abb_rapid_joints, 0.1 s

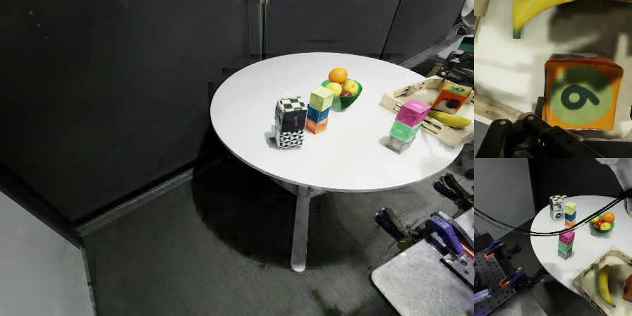R joints -34 48 -9 -90 10 137 22, 515 -467 93, 0 1 -100, 93 36 0, 88. Camera 156 550 564, 66 -25 -71, -43 -90 -8
MoveAbsJ [-34.3,47.5,-9.2,-90.3,10.1,137.4,21.7], vmax, fine, tool0;
g_MoveTo 87.7;

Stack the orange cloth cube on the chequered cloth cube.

MoveAbsJ [-34.3,48.0,-9.3,-90.2,10.1,137.7,21.6], vmax, fine, tool0;
g_MoveTo 88.6;
